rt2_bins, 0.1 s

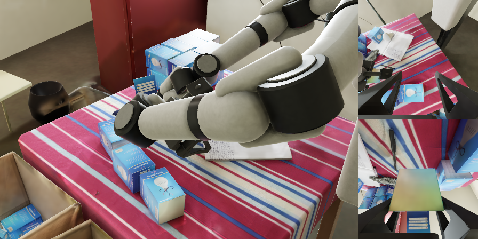R 528 93 113, 49 -26 -83, 47 88 0, 66. L 305 235 228, -31 -67 -68, -85 52 -12, 74. Camera -67 836 755, 47 -68 -56, -82 -57 0

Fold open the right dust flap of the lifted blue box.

0 128 128 122 128 130 128 78 128 128 128 128 128 128 45
